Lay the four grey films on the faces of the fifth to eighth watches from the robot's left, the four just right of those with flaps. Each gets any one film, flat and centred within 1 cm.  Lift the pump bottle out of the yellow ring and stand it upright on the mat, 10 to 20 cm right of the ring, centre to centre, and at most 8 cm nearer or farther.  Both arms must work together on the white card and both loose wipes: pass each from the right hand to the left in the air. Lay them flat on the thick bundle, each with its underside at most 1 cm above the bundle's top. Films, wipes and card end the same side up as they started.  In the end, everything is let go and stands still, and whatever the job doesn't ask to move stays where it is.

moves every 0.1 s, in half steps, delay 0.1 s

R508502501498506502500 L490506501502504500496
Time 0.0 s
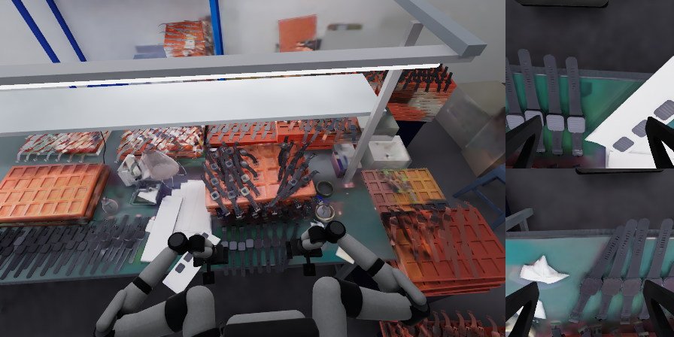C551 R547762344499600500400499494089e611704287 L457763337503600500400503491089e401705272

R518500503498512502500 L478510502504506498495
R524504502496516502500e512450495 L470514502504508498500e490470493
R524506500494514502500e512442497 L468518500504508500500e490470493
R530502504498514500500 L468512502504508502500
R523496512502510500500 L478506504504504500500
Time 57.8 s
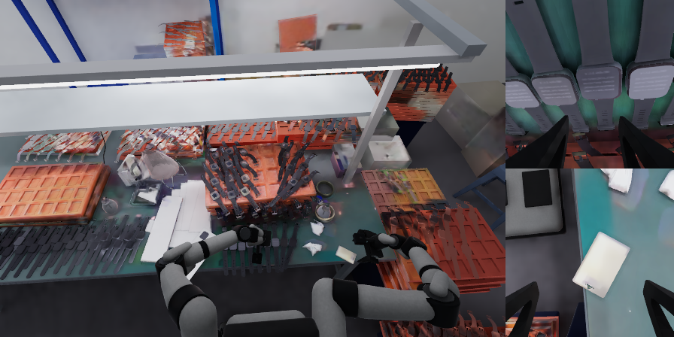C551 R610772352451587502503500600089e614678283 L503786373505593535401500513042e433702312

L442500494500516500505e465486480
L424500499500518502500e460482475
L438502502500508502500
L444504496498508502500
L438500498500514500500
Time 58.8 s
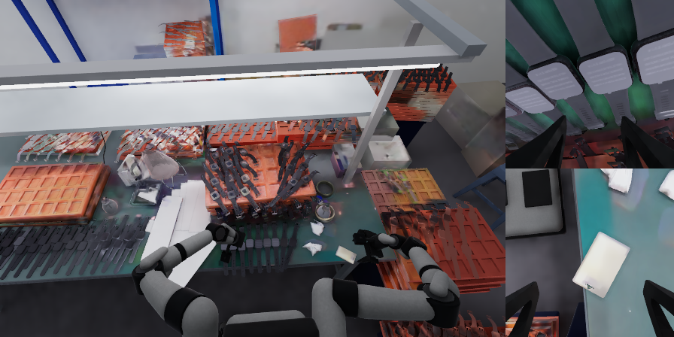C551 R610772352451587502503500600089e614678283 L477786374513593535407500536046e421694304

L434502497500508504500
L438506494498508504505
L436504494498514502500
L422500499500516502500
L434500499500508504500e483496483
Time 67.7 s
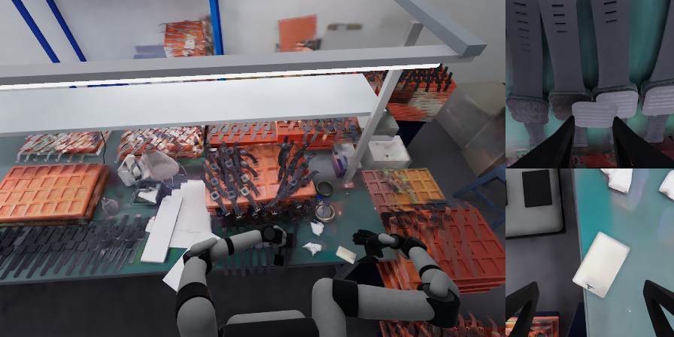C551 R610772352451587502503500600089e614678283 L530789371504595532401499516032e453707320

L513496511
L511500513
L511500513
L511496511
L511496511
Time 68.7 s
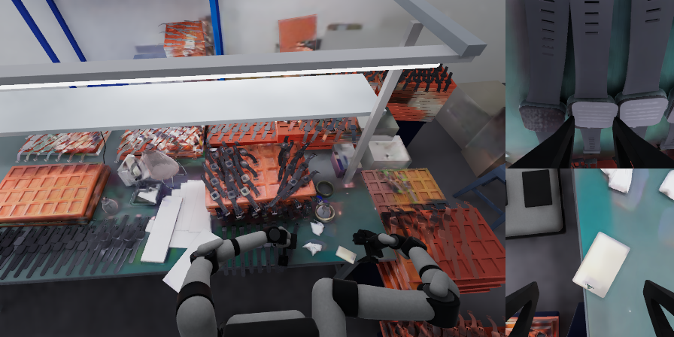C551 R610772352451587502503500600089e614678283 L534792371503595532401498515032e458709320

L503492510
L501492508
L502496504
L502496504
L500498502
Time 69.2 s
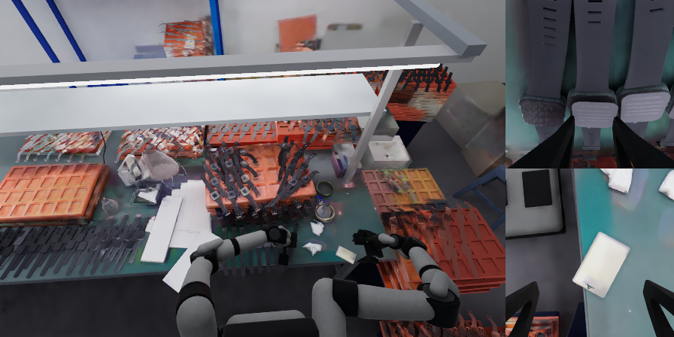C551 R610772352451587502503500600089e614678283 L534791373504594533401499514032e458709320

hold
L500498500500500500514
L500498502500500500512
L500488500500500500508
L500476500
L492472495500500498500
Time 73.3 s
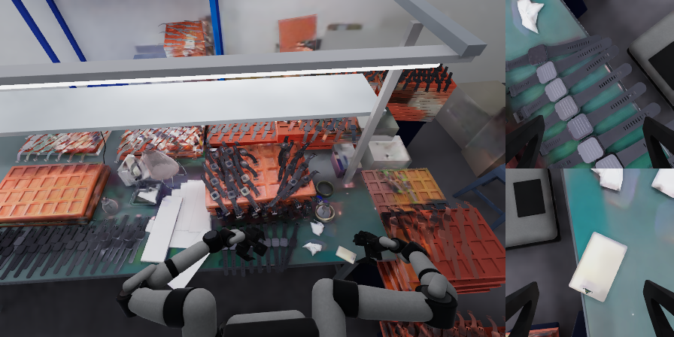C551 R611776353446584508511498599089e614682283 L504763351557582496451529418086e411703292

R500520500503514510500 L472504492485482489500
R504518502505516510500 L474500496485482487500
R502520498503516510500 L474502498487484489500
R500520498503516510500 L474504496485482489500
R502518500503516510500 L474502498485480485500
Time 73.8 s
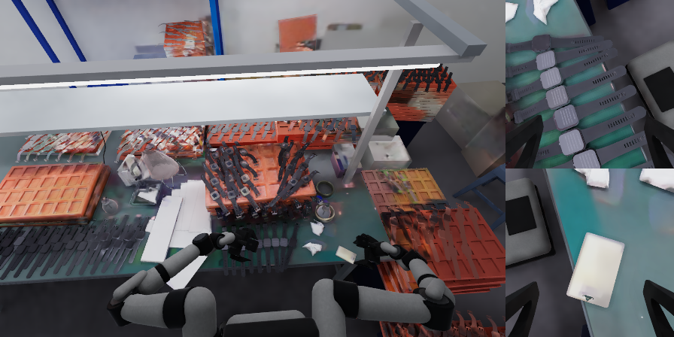C551 R611780353441579518524496597089e614686282 L498763350565576496468523408087e408701286

R502518500503514510500 L472504500487482489500
R502518500503514510500 L472506500487484489500
R500518500503516510500 L474502500487484487500
R500518498503516510500 L472504500487482489500
R500512500502510506500 L482506499490490493500
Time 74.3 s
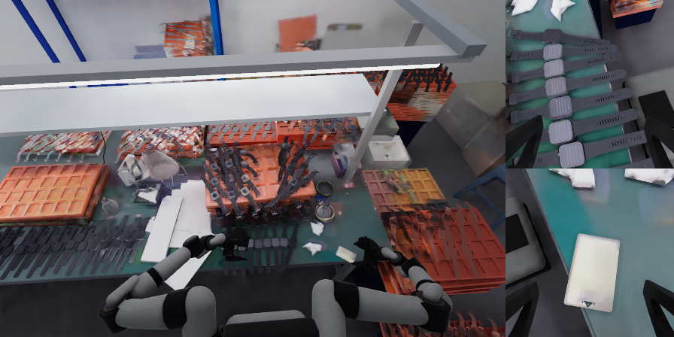C551 R611784353437573528536496593089e614690281 L492762351574568499486515402087e405699282

R504512500502508504500 L486504499492492493500
R504512502502510506500 L484500499491488491500
R504514500502510506500 L482502499491488491500
R500514500504510506500 L480504501491488491500
R502510500504508504500 L486502501492490493500
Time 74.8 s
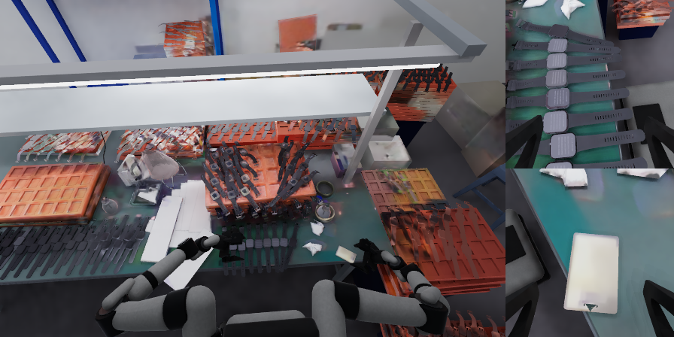C551 R611787354436569533543497590089e614693281 L488763351578563502496508400087e404697280

R502510498502506504500 L486502499494494496500
R502508498 L488500499496496496500
R500508500500504502500 L486502499
R500506500500504502500 L488502499496498498500
R502506500502506502500 L490502499496496496500
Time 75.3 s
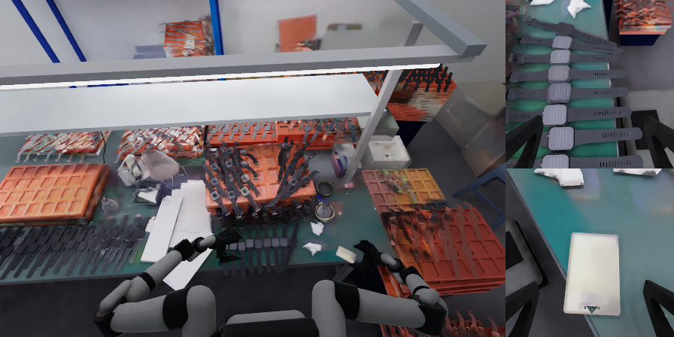C551 R611789354435567536546497589089e614696280 L485763352580560504501505400087e403696279

R504508500502506502500 L490502499
R504508498 L488502497496498498500
R502508498500504502500 L488500499496498498500
R502506500 L488500499498496498500
R502506500502504502500 L488502497496498496500
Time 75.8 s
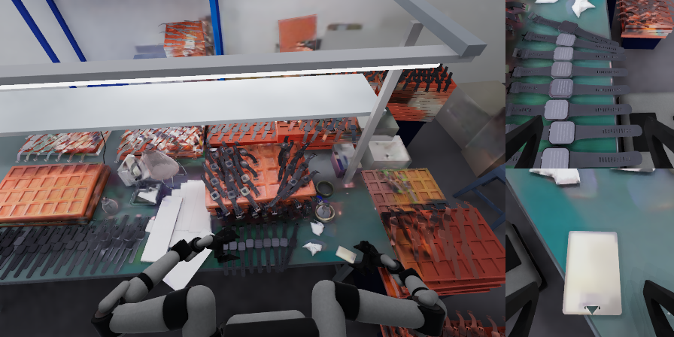C551 R611790354435566538549497587089e614697280 L483763352581559505504503400087e403696278

R502508498502504504500 L488502497496498496500
R502508500502504504500 L490502499
R502506500 L492500497498498498500
L496500496
L498502496
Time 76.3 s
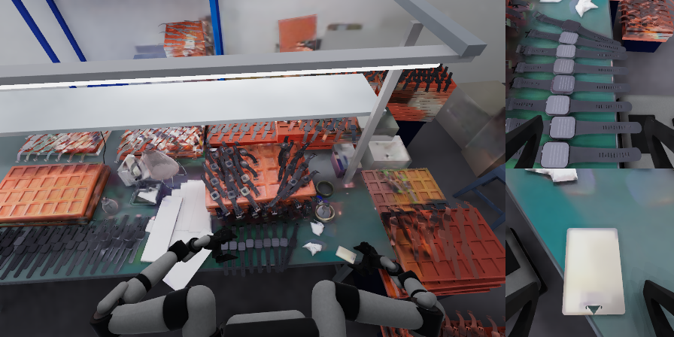C551 R611792353435564540551498586089e614699280 L480763353581558506507501400087e403695278

L502500496
L502500496
L502500496
hold
hold
hold
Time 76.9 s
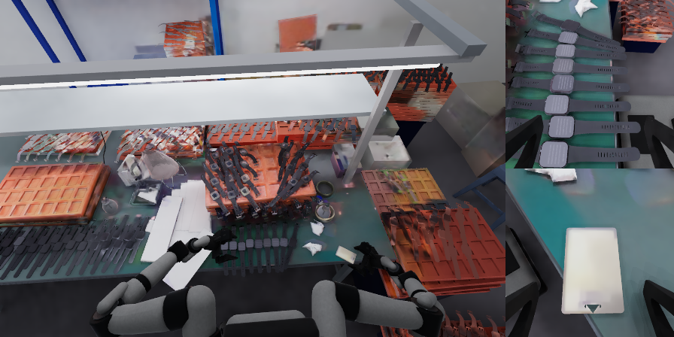C551 R611792353435564541551498586089e614699280 L480763352582557506507501400087e403695277

R496502502500502500485
R494504504500502500485
R492506503500502498493
R490504503
R494504502
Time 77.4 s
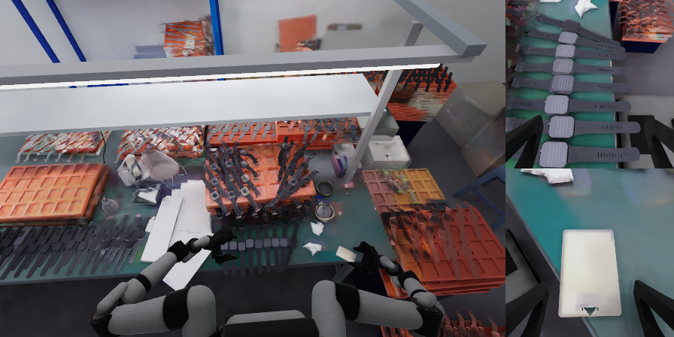C551 R611792354436564542552497585073e614699280 L480763352582557506507501400087e403695277

R498506498
R500508498
R498508500
R500510498
R502508498
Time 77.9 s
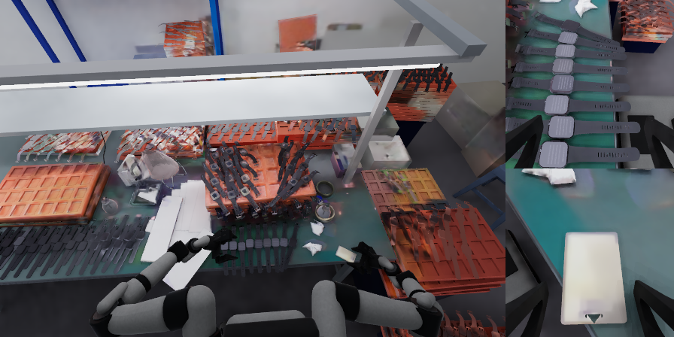C551 R610793354435564542552497585073e614700279 L480763352582557506507501400087e403695277

R502508498
R502510498
R502510498
R502508496
R500508496
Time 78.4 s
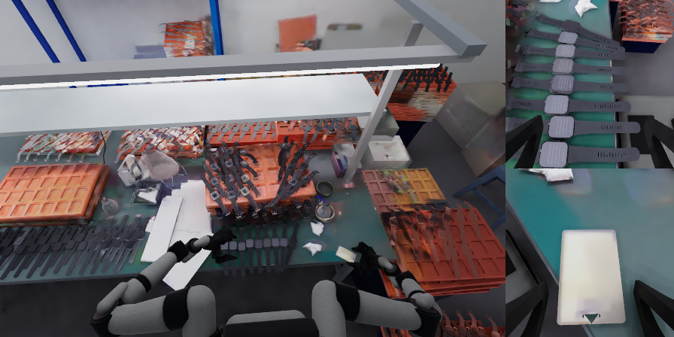C551 R610794355436564542553497585073e613701279 L480763352582557506507501400087e403695277

R500510496
R500512496
R500500500500500500500
R500500500
hold
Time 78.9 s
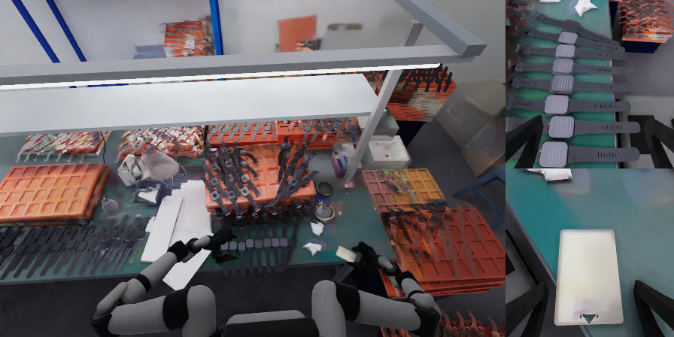C551 R610794355436564543552496585073e613702279 L480763352582557506507501400087e403695277

hold
R500502494
R501504492
R498506494
R498506496
R498504496
R498506498498500500495
R496508498498500500495
R494508498498500500492
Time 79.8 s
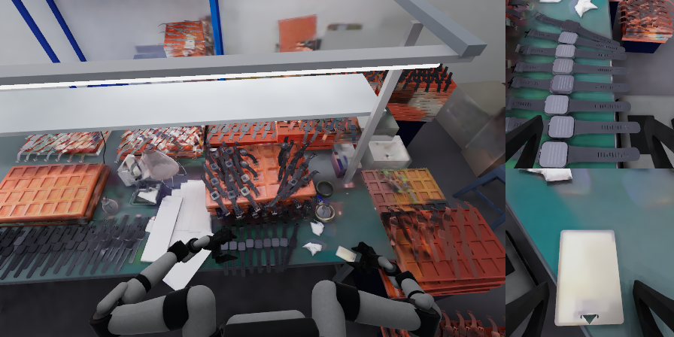C551 R610794355435563543553496585070e613702279 L480763352582557506507501400087e403695277

R496508496498500500492
R498506498498500500492
R496506496498500500492
R496508496498498500492
R498508496498500500492
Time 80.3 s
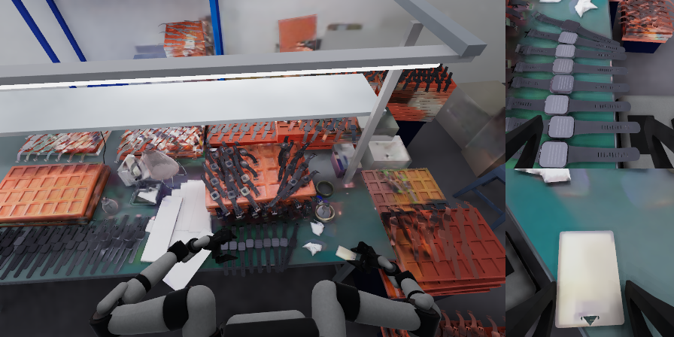C551 R610794355435563543552496585056e613703279 L480763352582557506507501400087e403695277

R498508496498502500492
R498508498498502500495
R500508498498502500492
R500508498498502500495
R498508498498502500495
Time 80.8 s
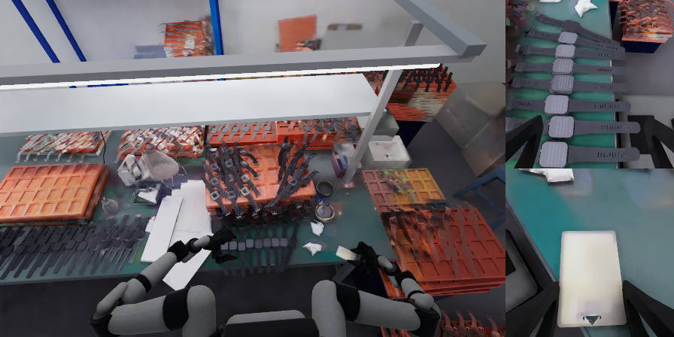C551 R610794355435563542551496586053e613703279 L480763352582557506507501400087e403695277

R498508498498502500495
R498506498498502500506
R500506496
R502506496
R500500500500500500500
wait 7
R500494500
R500488500
R500476500
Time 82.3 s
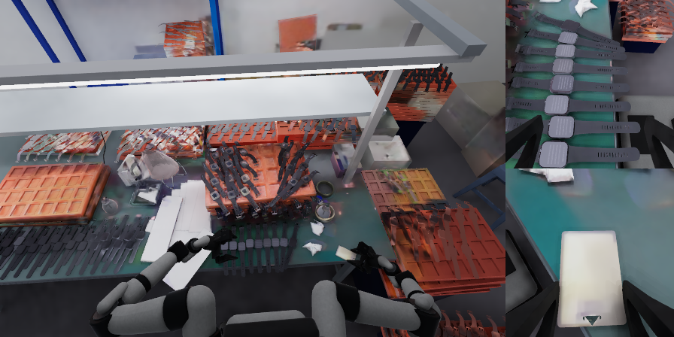C551 R610794355435563542551497586053e613701279 L480763352582557506507501400087e403695277

R502464504
R467448512502498498500
R429438517502494498500
R412428524504486498500
R422428523502484496500
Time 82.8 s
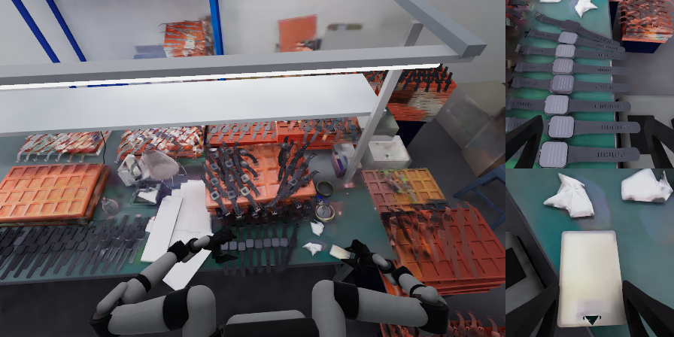C551 R599785355432563539548498587053e614691281 L480763352582557506507501400087e403695277

R447450514502488496500
R469470510502492498500
R482484503
R476484502500494498500
R476480506502494498500
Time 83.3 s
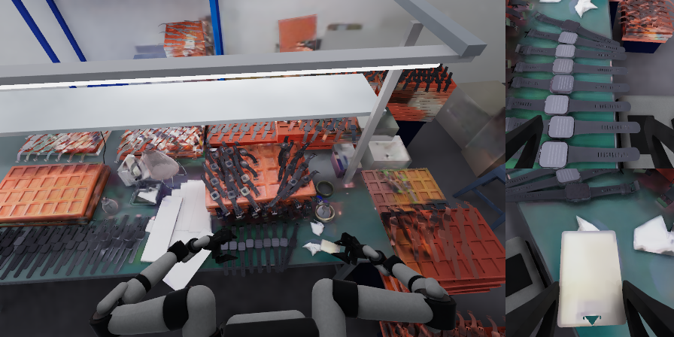C551 R587777357430563533541498591053e614682282 L480763352582557506507501400087e403695277

R477480506502494496500
R475478508502494496500
R485482509
R483486507502498498500
R478488504500496498500
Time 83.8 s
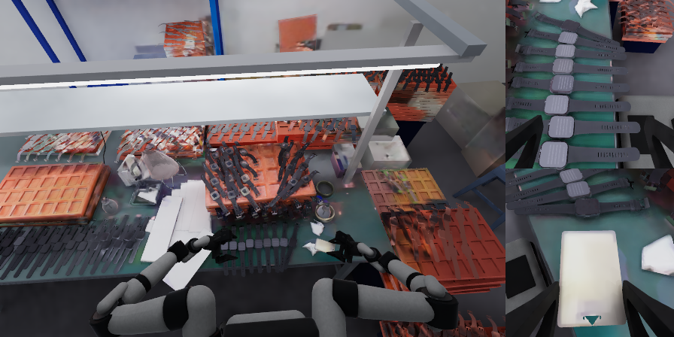C551 R581774357429563530538498593053e614680282 L480763352582557506507501400087e403695277

R472486504502494498500
R474488506502494498500
R472488506502494498500
R471486508502494498500
R469486508504494500500
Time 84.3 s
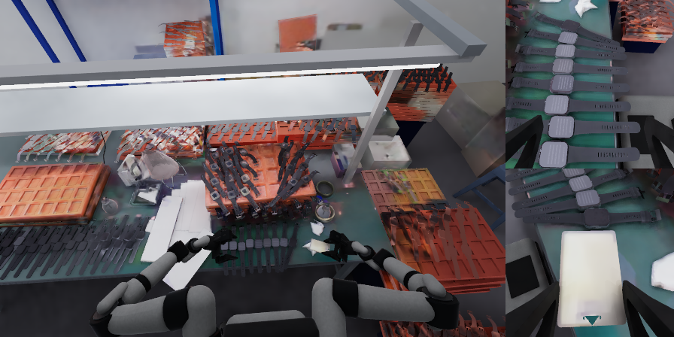C551 R575773357428564526533499594053e614679282 L480763352582557506507501400087e403695277

R477488508
R476492504502498498500
R474492504502496498500
R468490506502494500500
R470494506502494498500
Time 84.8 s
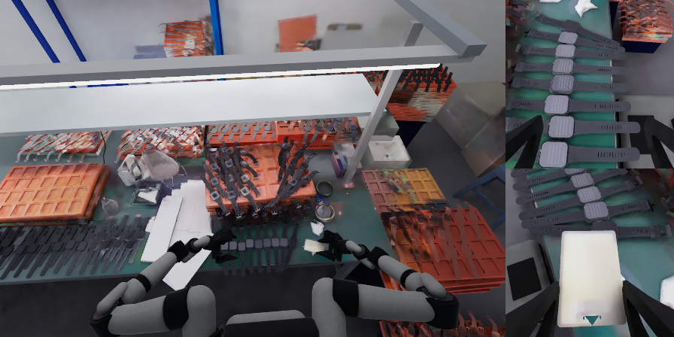C551 R568772357427564524530499595053e614679282 L480763352582557506507501400087e403695277

R466492504502494500500
R468492504504494500500
R468492506504494498500
R476492506
R476492506502496500500
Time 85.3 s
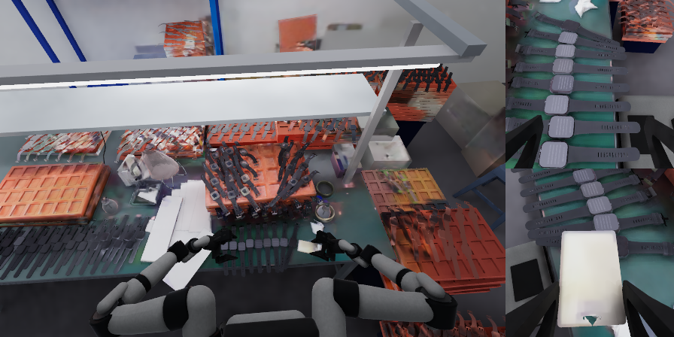C551 R561772356426564520526499597053e614682282 L480763352582557506507501400087e403695277

R474492506
R466492504504494500500
R466492504504494500500
R470492506502496498500
R468492506502494498500
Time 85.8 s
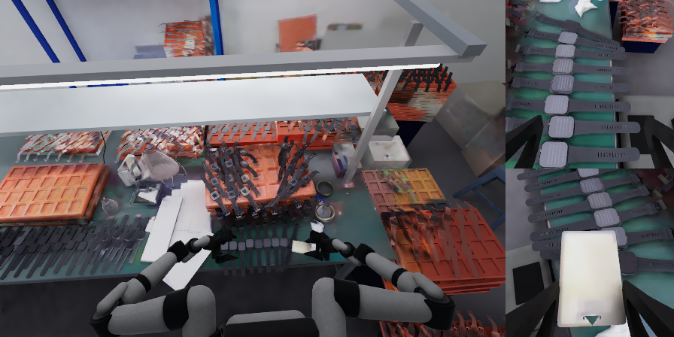C551 R554772356425564518522499597053e614684283 L480763352582557506507501400087e403695277

R467490508504494500500
R476492506
R476494502502496500500
R472494502502494498500
R466490502504492500500
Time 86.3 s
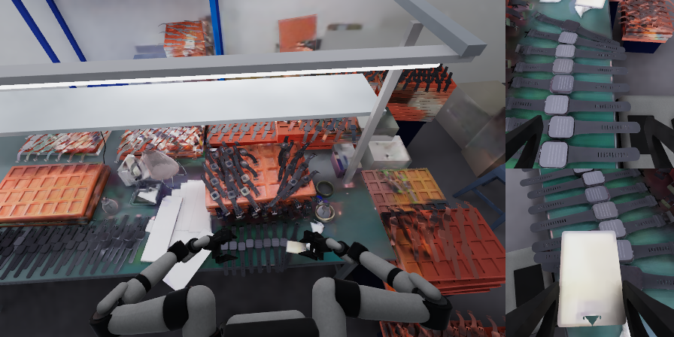C551 R548772356425564516519499598053e614688283 L480763352582557506507501400087e403695277

R466490504504494500500
R468492504502494500500
R466492504502494500500
R466490504502494500500
R474490502502494500500
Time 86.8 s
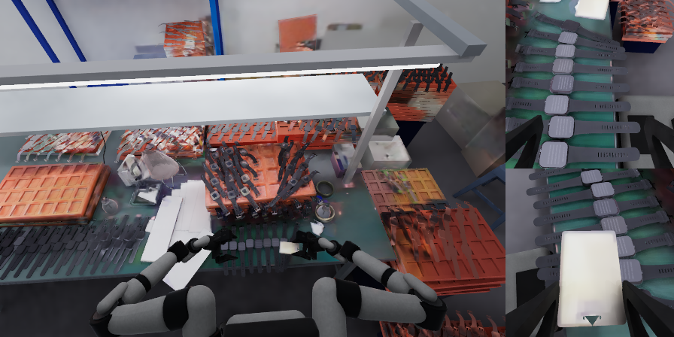C551 R540772356424564512515499599053e614692283 L480763352582557506507501400087e403695277

R476490504504494500500
R474492504502494498500
R466492502502494500500
R466490504504494500500
R468492502502494500500
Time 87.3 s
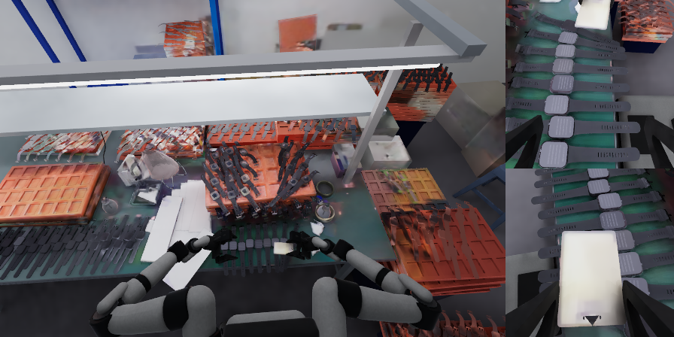C551 R534772356424564509511499599053e613697284 L480763352582557506507501400087e403695277

R466492502502494500500
R466490502502494500500
R474492500502494500500
R474492500502494500500
R472494502502494498500e491506513
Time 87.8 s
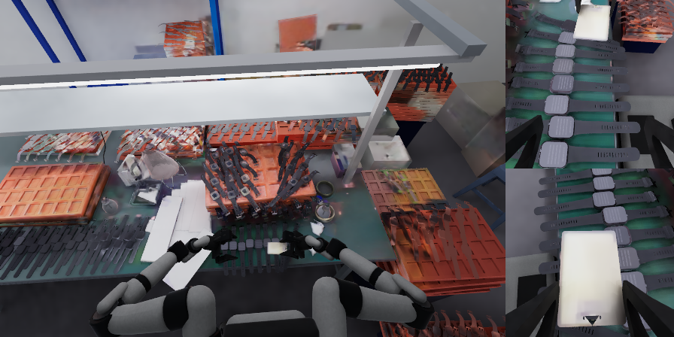C551 R527772356423564507507498600053e611702285 L480763352582557506507501400087e403695277

R466492500502494500500e491508515
R469490508504494500500
R473494508
R472496506502496498500
R470496502500494498500
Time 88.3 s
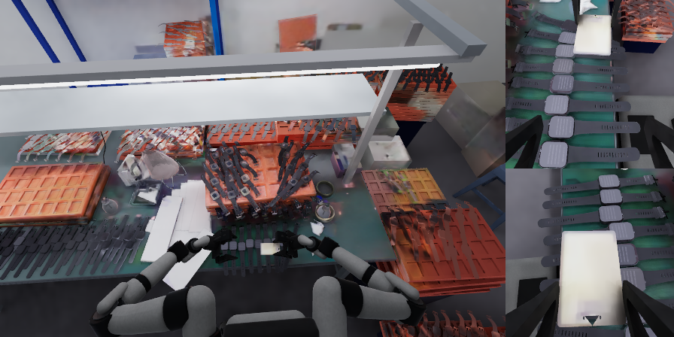C551 R519771355423564503502498600053e609706288 L480763352582557506507501400087e403695277

R476494502
R478494504502496500500
R476498502502496498500
R472496502502494500500e489506517
R472496502e489504517
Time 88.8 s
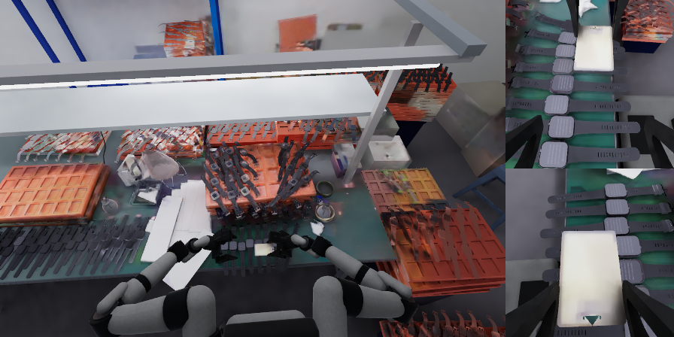C551 R513771354423564500498499600053e606711290 L480763352582557506507501400087e403695277

R474494506504496498500
R471492508504496498500
R474496504502496500500
R480498505
R482498503
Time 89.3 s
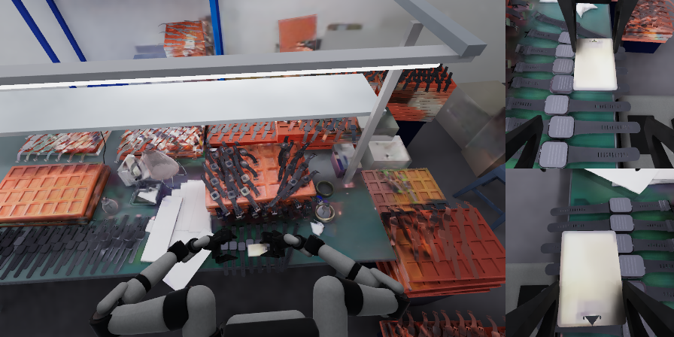C551 R505771354423563497495498600053e603714293 L480763352582557506507501400087e403695277

R482498503
R482496505
R484496505
R486496505
R488498505
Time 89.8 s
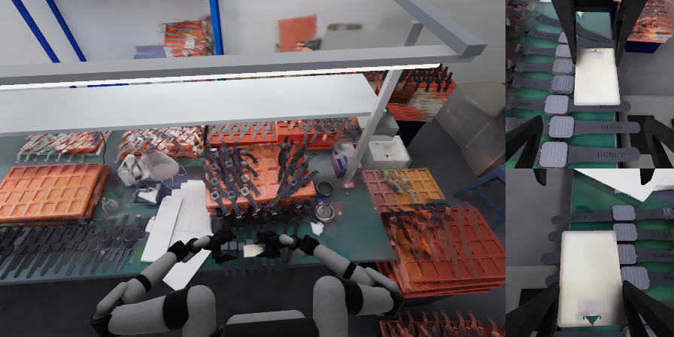C551 R501771353423563496494498600053e601716294 L480763352582557506507501400087e403695277

R490498505
R491498507
R491498507
R491498507
R491498507
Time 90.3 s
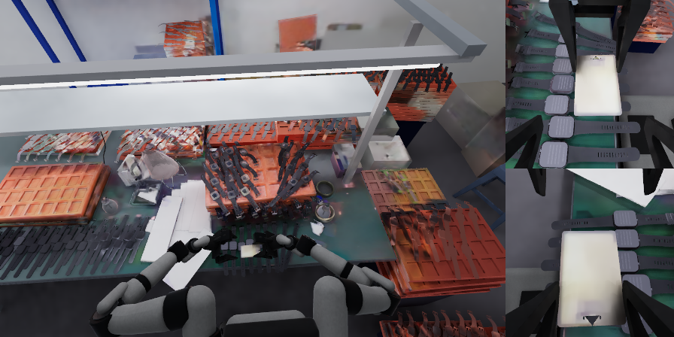C551 R498771353423563496494499600053e599718295 L480763352582557506507501400087e403695277

R493500508
R493498508
R493498508
R491498507
R491498507
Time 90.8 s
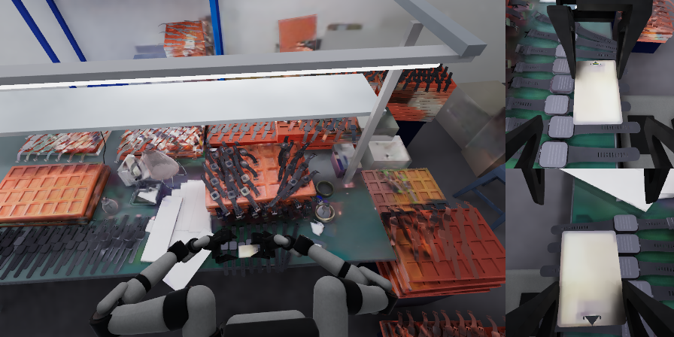C551 R495771353423563496494499600053e598719296 L480763352582557506507501400087e403695277

R492498505
R496498506
R498498506
R499498508
R501498508
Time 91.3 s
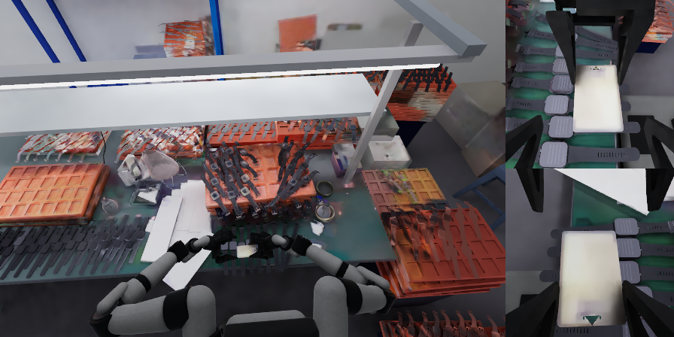C551 R494771353423563496494499600053e597720297 L480763352582557506507501400087e403695277

R504500506
R504500506
R504500506
R502500504
hold
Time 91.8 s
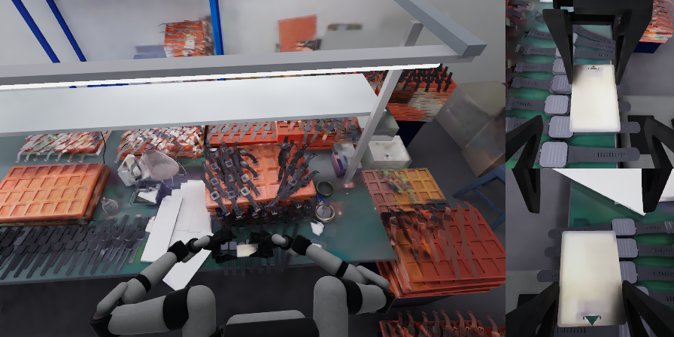C551 R494770354423564497494498600053e597720297 L480763352582557506507501400087e403695277

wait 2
L514510501498498500495
L526518502498498500495
L534522500500498500492
L522516498500498500494
L512516499498498500493
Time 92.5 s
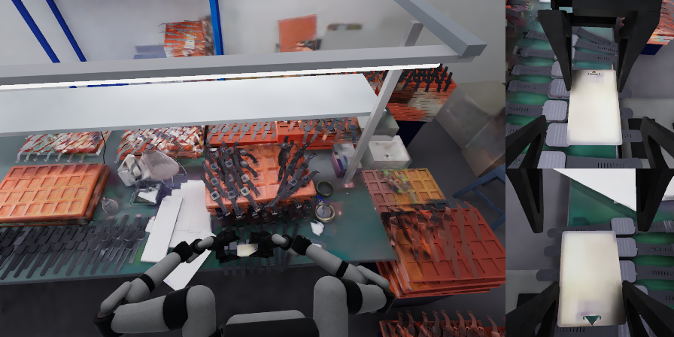C551 R494770354423564497494497600053e597720297 L484765353582557507508500400079e403698278

L508516503
L510518501
L506518498
L506516500
L506516500
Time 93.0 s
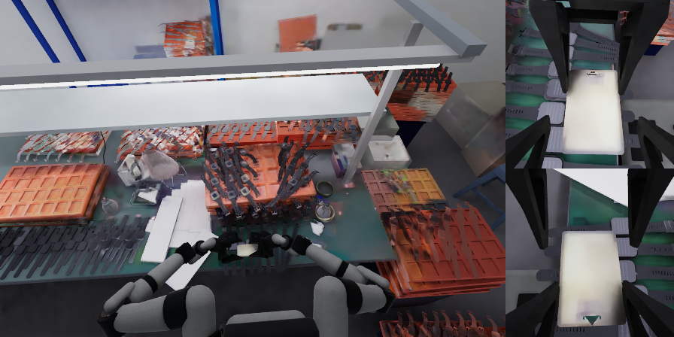C551 R494770354423564497494497600053e597720297 L486768353582557507508500400074e404701279

L506514500
L506514498
L504512500
L504510500500498500495
L502506500500498500495
